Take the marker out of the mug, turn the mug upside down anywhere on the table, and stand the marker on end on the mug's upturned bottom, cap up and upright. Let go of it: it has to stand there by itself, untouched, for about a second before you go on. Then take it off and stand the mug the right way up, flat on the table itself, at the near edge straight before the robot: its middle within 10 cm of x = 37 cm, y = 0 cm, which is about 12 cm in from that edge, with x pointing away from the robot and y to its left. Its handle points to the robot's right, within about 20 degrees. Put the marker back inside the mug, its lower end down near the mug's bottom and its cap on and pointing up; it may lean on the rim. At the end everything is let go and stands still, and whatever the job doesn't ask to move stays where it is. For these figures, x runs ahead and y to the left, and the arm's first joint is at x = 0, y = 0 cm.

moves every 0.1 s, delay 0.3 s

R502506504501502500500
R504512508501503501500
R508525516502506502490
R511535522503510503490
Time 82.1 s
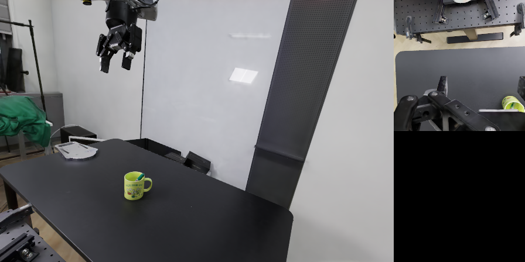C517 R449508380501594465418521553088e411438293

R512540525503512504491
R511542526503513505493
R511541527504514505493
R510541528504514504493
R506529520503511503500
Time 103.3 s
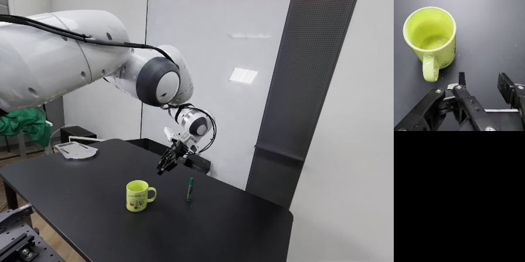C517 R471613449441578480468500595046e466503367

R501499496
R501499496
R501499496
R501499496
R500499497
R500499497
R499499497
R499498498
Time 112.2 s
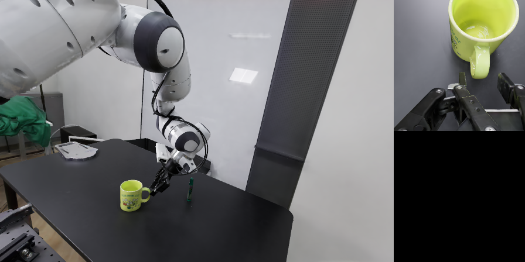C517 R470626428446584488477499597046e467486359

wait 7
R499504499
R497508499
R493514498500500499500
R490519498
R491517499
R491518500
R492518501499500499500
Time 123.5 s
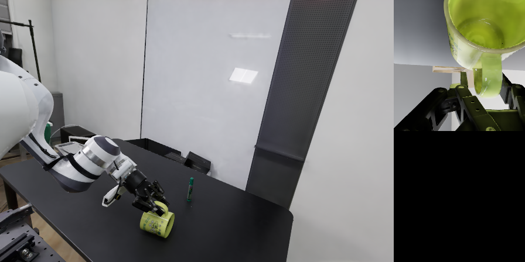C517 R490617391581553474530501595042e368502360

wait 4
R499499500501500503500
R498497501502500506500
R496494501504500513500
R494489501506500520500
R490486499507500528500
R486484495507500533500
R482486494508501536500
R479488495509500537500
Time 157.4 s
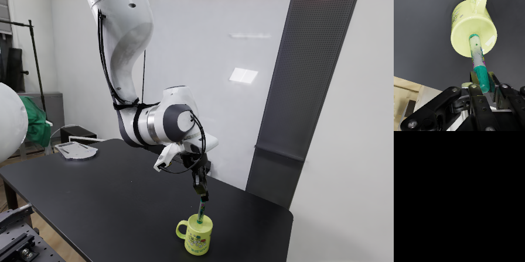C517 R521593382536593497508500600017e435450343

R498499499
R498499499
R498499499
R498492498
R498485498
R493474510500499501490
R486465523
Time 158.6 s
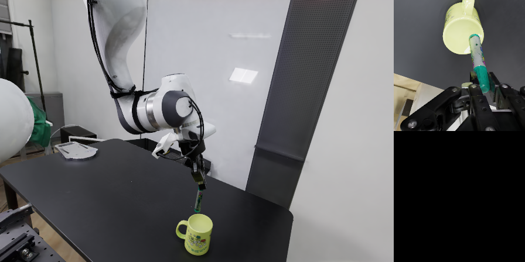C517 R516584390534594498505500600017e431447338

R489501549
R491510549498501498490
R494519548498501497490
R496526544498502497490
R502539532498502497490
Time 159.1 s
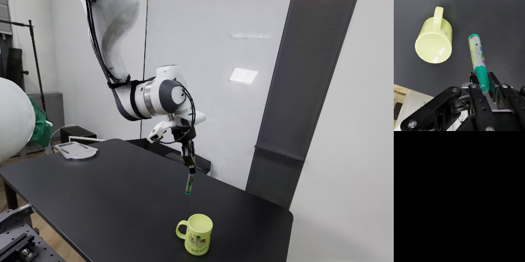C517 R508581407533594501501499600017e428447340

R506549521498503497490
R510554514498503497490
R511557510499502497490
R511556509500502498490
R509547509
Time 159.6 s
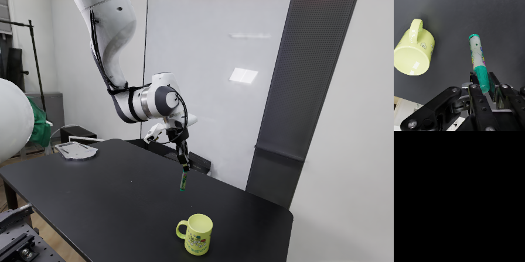C517 R504591416534594500500500600017e427454350

R508542509
R507537509
R505531509
R505528508
R504525507
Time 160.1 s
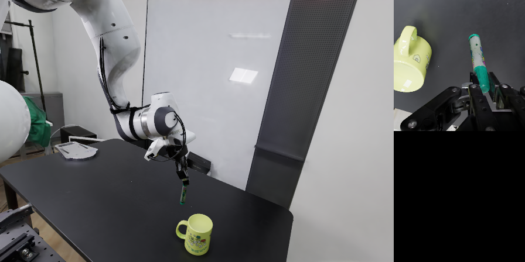C517 R506605416535594499499501600017e428462359

R504524506
R504524506
R504522506
R504522506
R504523506
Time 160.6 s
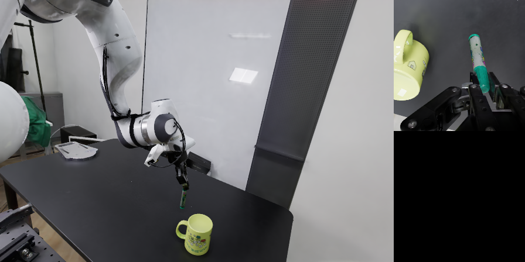C517 R506610417535594499499502600017e429466363

R503522506
R503521506
R503521506
R503519506
R503517505
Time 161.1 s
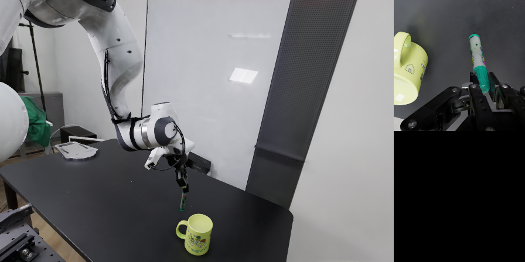C517 R506612417535594499499502600017e429468364

R503516505
R503515505
R502515505
R502515505
R503514504
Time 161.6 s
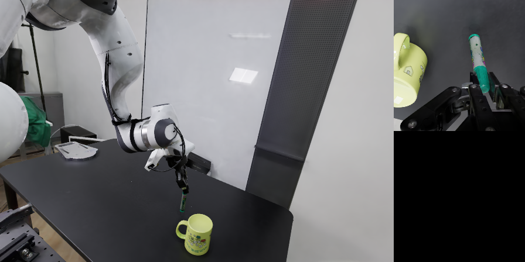C517 R506613417535594499499502600017e430469365

R503511503
R502506502
hold
R499497501
R498498498
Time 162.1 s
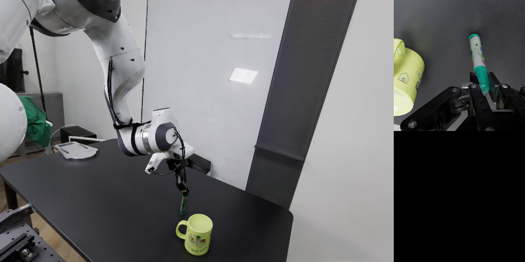C517 R507617418535594499502500600017e431472367

R498498498
R498498498
R498498498
R498498498
R498498498
R498498498
R498498498
R498498498500499500528
R498498498500499500528
R498498498500499500528
R498498498500499500519
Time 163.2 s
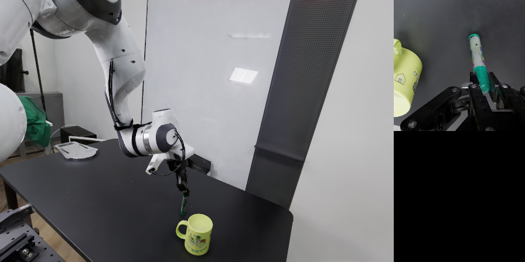C517 R507617419535593499502500600017e431472367

R498498498500499500507
R499498498
R499497498
R500497499
R501498500
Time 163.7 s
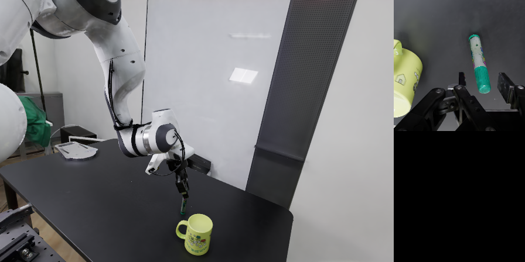C517 R507617419535594499502500600046e431472367

R502499500
hold
R502500500
R501495500
R501489500
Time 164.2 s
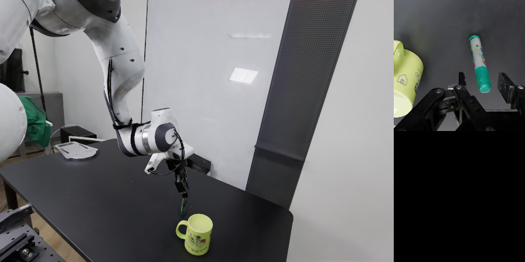C517 R506617418535594500501500600046e431471366

R499478500499500499500
R496469499
R493463494498502498500
R490460489498502496500
R487473475498505492500
R484488463498507488500
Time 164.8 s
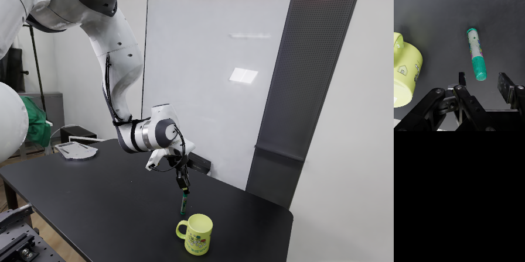C517 R507610419537593500501499600046e427468364

R482503455498509485500
R484512454499509483500
R493514464499507483500
R500515468499507482500
R506514473499506481500
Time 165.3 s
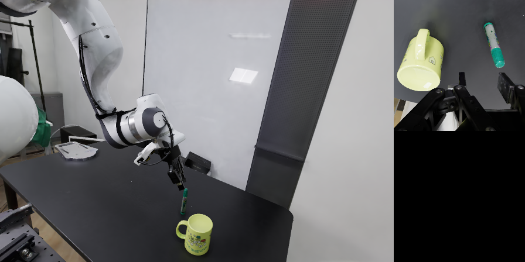C517 R500603406546589495509502600046e412465361

R508512476500506482500
R508509483500505484500
R509508488501504486500
R509507492501504488500
R509506494502504489500
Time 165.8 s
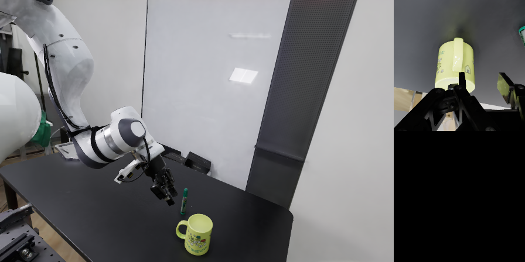C517 R495609393559580488516503599046e394474363

R508506496502503490500
R507507497501503491500
R506507498501502492500
R505508498501503493500
R504509496501503493500
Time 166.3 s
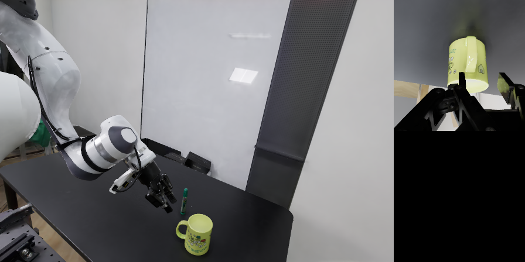C517 R496611389565575485519503598046e385482364

R504509497501503493500
R504507498501502494500
R504505500501502495500
R504504501501502495500
R504504501501502496500
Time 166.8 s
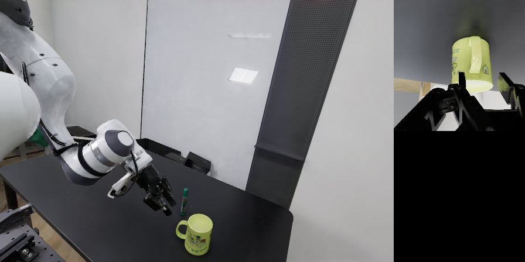C517 R496613387568572485520502598046e382486364

R504504501501502496500
R504504501501502497500
R504503502
R503503504
R502502505
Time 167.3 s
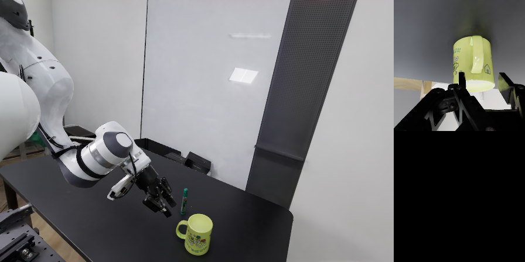C517 R496613386569570484522501598046e380488364

R501501504
R500500503
hold
hold
hold
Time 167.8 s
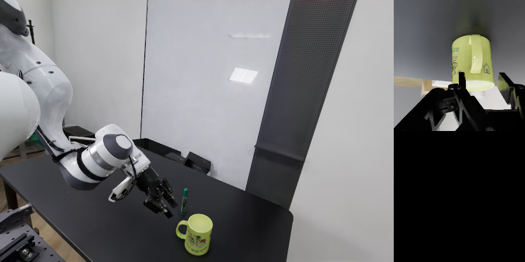C517 R497614387570569484522500598046e379491365

hold
R501503498
R502506498
R506515498
R510523498
R514530499
R518533500
R521535500
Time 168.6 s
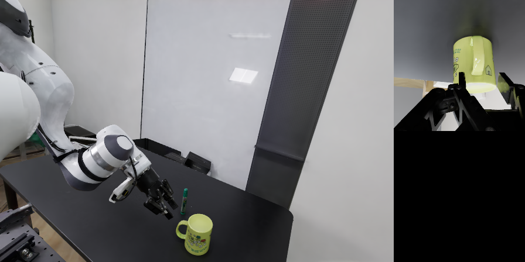C517 R497616386569570483523501597046e381493366

R521536500501498498500
R519535501501498498500
R518533501501498498500
R515528502501498498500
R513523502
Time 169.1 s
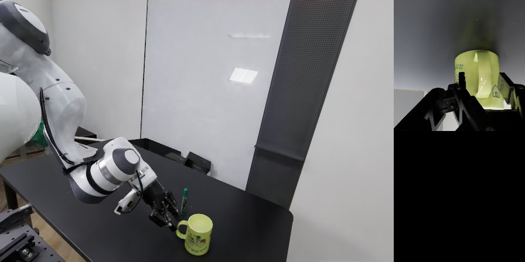C517 R503627385569571482524501597046e387501372

R509517503
R506512503
R503508503
R502505503
R501503502
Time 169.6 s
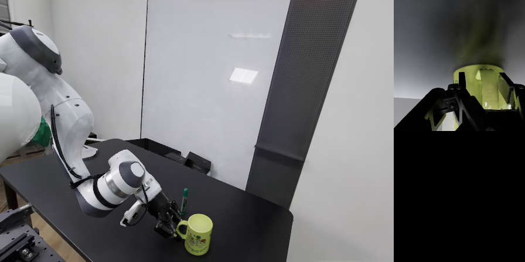C517 R507635384570569482523502597046e390510375

R501503502
R501503501
R501503501
R501502501501499500460
R501502500500499500460
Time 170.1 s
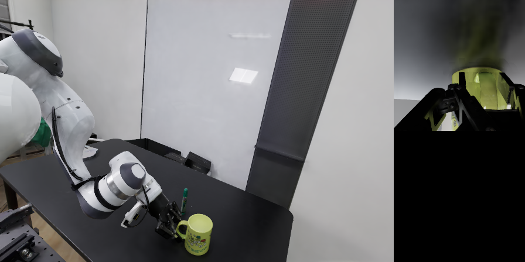C517 R508636385570569483523501597046e390511376

R500501500500499500460
R500500500500499500471
R499500500500500500482
R499500500500500500482
R499500500500500500482
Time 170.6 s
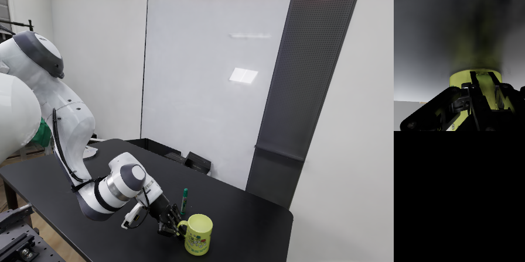C517 R508637385570570484522500598018e391511376

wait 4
R500492500
R500484500500500502490
R502472499501502507490
R505460499502504512490
R508453497503506518490
R509451494504508524490
R507453492506509529490
R505455492507509531490
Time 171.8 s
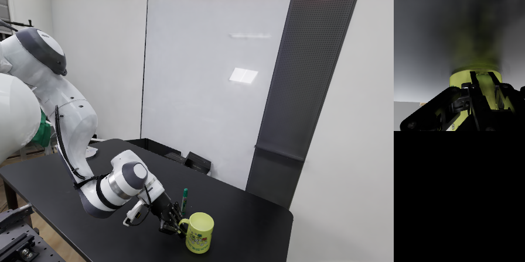C517 R510633386567572484524499597018e399504376

R501459494508508531490
R499460498509507529490
R499462501509505526490
R500464503509504524490
R504466505510503522490
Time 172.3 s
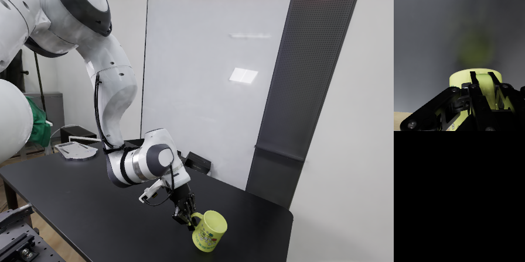C517 R515623383539591484538500592018e429477368

R509468506510504521490
R513469506512505521490
R516470506512505522490
R517471506514505522490
R518472506515506522490
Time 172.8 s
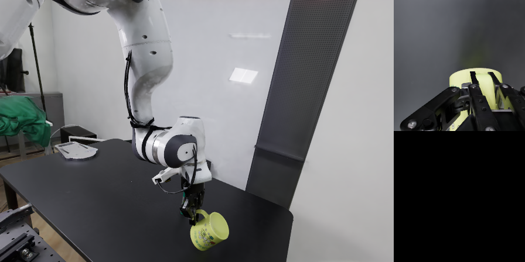C517 R515617383510599493547501588018e454462349

R519474507516506522490
R519477507516506521490
R520482509517506521490
R521488509517506521490
R522493510518506520490
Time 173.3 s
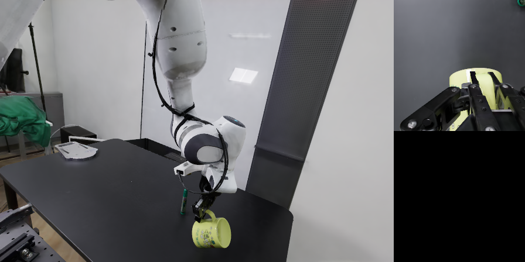C517 R519613382481597511557502582018e468461335

R523497510519506519490
R523498510518505517490
R522497510517505516490
R520495510515504513490
R518492510514503510490
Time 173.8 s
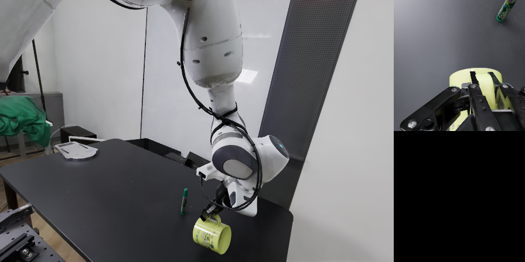C517 R523613383459585532566503575018e479467326

R516490509512501506490
R513487508510500504490
R511488507508499502490
R509490506506499501490
R508492506505498500490
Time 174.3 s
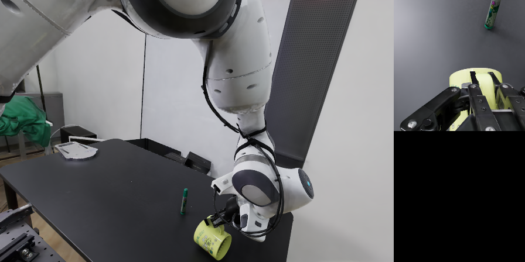C517 R527617383451575545570504571018e488476322

R508493505505498500490
R509492504505498499490
R509494504505498499490
R509497503505498499490
R509497503504498499490
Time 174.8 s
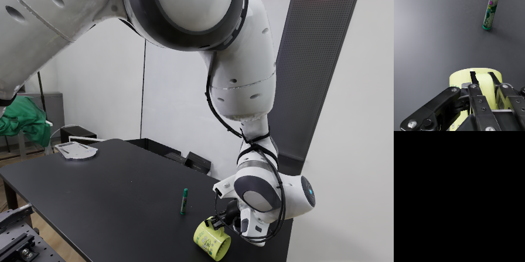C517 R527618384450573546571504571018e489478321

R508498503504498499490
R508499503504498499490
R508499503504498498490
R508498503504498498490
R508498502504498498490
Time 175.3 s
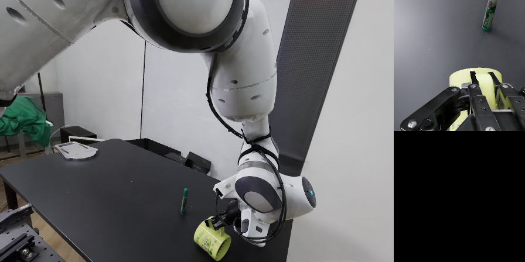C517 R527618384449573546571504571018e490479321

R508498502504498498490
R508498502504498498490
R508498502503499499490
R507498502
R505498502
R503498501
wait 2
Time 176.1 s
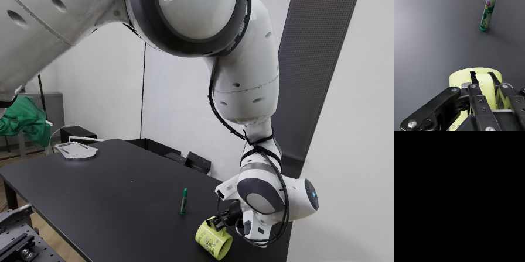C517 R529618385450572548570501572018e490480321

R499498499
R499498499
R499498499
R499498499
R499498499
R499498499
R499498499
R499498499
R499498499500500500523
R499498499500500500523
R499498499500500500523
R499498499500500500514
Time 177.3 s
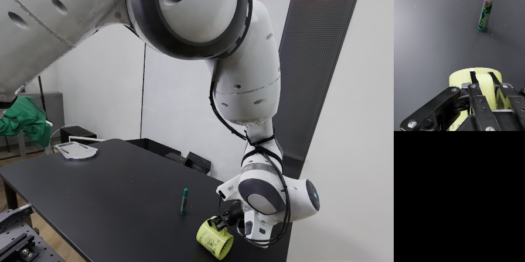C517 R529618385450572548570501572022e491480320

R499498499
R499498499
R499498500
R498499500
R498499500
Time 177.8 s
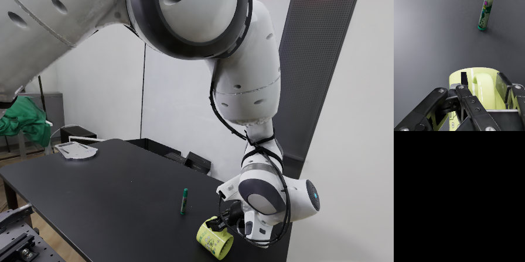C517 R530618385450572548570500572041e490479321

R498499499
R498500499
R498500499
R499498498498500498500
R500496498496500496500
R502491497491500491500
R504487496486500486500
R503486494481500482500
R502487491477499480500
R502490487476499479500
R503494486476499479500
R504497485476500479500
